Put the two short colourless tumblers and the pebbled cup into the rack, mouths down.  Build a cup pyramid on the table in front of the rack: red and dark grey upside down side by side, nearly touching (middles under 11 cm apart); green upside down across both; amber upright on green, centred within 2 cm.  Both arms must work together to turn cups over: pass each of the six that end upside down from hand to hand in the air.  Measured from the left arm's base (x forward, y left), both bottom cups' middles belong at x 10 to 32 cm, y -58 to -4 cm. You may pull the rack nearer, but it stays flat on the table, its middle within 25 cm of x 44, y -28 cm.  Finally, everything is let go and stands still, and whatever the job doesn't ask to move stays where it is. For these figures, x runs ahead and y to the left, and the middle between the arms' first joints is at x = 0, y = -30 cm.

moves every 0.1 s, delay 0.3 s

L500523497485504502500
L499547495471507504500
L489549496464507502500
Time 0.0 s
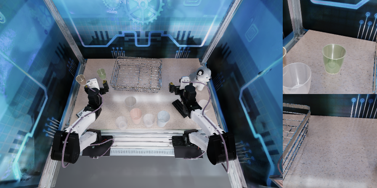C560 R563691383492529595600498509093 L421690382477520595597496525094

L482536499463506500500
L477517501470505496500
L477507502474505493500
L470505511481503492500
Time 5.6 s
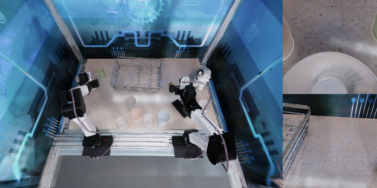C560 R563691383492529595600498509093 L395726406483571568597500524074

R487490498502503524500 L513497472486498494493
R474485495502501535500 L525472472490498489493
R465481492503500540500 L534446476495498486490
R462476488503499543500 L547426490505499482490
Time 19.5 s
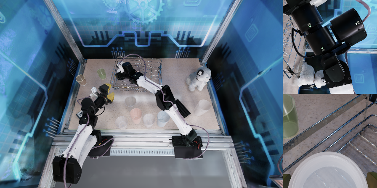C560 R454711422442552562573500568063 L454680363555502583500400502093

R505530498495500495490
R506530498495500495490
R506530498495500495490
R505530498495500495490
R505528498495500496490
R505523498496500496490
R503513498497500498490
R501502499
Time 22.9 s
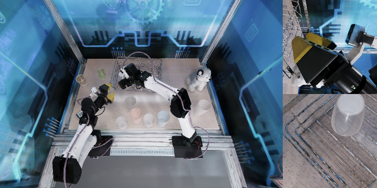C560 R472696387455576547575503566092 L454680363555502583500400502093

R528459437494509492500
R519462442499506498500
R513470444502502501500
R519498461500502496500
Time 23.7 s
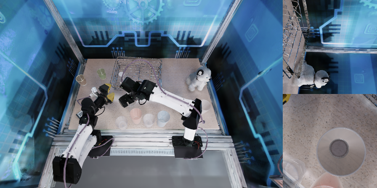C560 R480685346465588532576506564092 L454680363555502583500400502093

R510502505503504496500
R511502505503504495500
R510503504503503495500
R510502503502503496500
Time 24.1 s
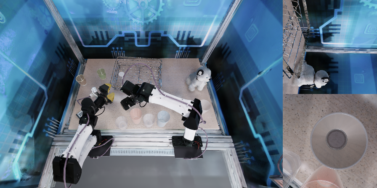C560 R482690345470590530577505564092 L454680363555502583500400502093

R508503501501502496500
R507502500500501497500
R505501499
R504501498
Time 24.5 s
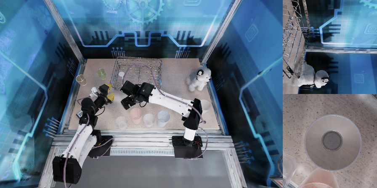C560 R484690346472590534579502562092 L454680363555502583500400502093

R503501498
R501500499
hold
hold
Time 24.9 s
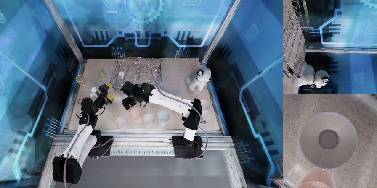C560 R485690347474590534579500561092 L454680363555502583500400502093

hold
hold
R493502504501499503500
R486505508502499505500
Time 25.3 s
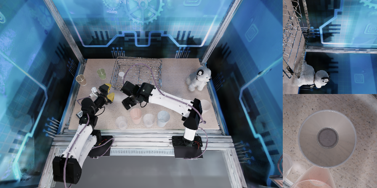C560 R485690346475591534579499561092 L454680363555502583500400502093

R483515512502499505500
R480523516502499505500
R479531517501499504500
R478536517501498503500
R478539516500497502500
R480540514500497501500
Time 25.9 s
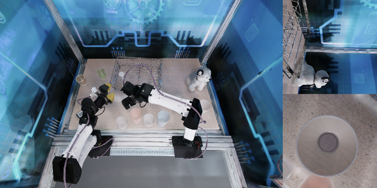C560 R484694349473590535580500560092 L454680363555502583500400502093

R483536512499498501500
R486534509499498500500
R489525506
R490517504
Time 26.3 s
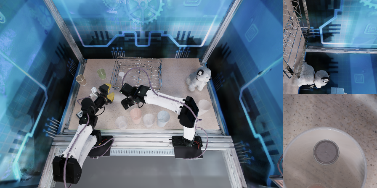C560 R481704353475590535580499560092 L454680363555502583500400502093

R491510503499497502500
R491508503500497502500
R492508502499497502500
R492509501499497502500
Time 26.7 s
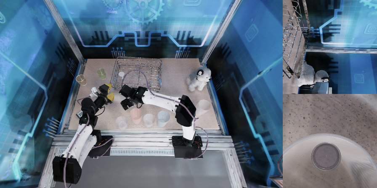C560 R480710354476591534580499559092 L454680363555502583500400502093

R493509500
R495507500
R497504499
hold
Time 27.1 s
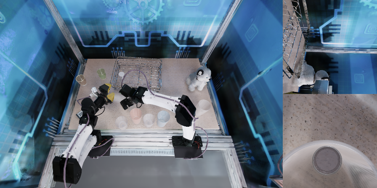C560 R479710355475590535580499560092 L454680363555502583500400502093

hold
hold
hold
R501499500500501499493
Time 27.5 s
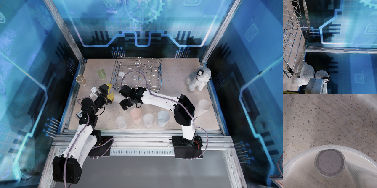C560 R478712355473590533579500562092 L454680363555502583500400502093

R501499500500501499493
R501499500500501500486
R501499500500501500486
R501499500500501499486
R501499500500501499493
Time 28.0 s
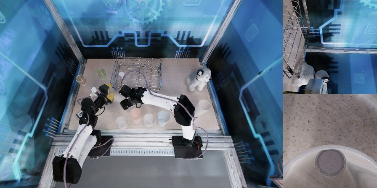C560 R478712355473590533579501562083 L454680363555502583500400502093

R505490497497499497493
R510482494494497494493
R499453511495499507490
R487427528498501523490
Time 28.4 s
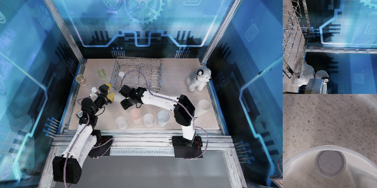C560 R478712355474591533579500562081 L454680363555502583500400502093

R493424534496505534490
R504430529494507539490
R512434519492507543490
R512434513492508547490
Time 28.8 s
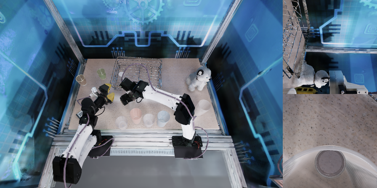C560 R478702360468590530580509559081 L454680363555502583500400502093

R507434512493507549490
R503434513494507550490
R503433513496506551490
R505429513497506552490
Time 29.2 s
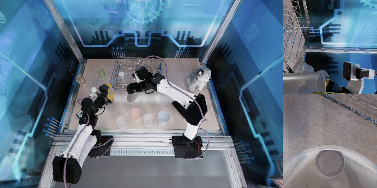C560 R487691369445579527580540544081 L454680363555502583500400502093

R510427511498506552490 L507493500500503500500
R514424511499506552490 L515487501501506500500
R517424508500505550490 L528469503505509499500
R519424505501504549490 L539449505509512498500
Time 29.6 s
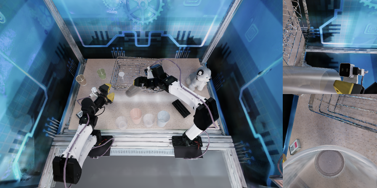C560 R494685375423557529564573525081 L454680363555502583500400502093

R521434503500504544490 L546444511510512498500
R525444501498504539490 L547449517509510497500
R524454501499503530490 L539470519505507499500
R523461502500503523490 L531486518501504500500
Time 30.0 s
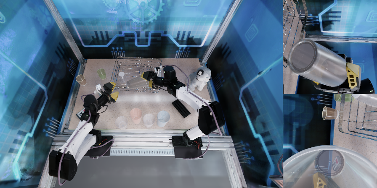C560 R502678381412528537532595506081 L463675364565502576501400502093

R513461498505500516490 L516489511
R505464494508498511490 L508483506504499498500
R500467491510496508490 L502480504506499498500
R499470490510496506490 L501481504506499498500
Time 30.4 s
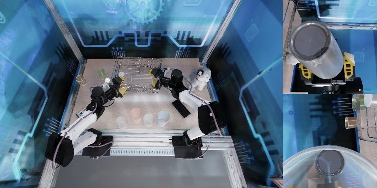C560 R510676385411512544509599491081 L476673369572504569502400504093

R499472490510497505490 L501482503505499498500
R500474491510497505490 L501484503504499498500
R500475492510498504490 L501486502504499499500
R500479493509498503490 L502492501
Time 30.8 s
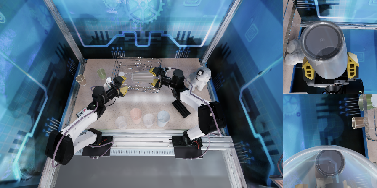C560 R511674385411508544504599490081 L477672370572504570502400504093

R501485496506499502490 L502497500
R500493499503500501490
hold
R500503502
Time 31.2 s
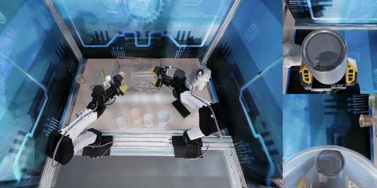C560 R511668383410502543501600497081 L477668370571500570500400500093

R500503502
R500503502
R500503502
R500503502
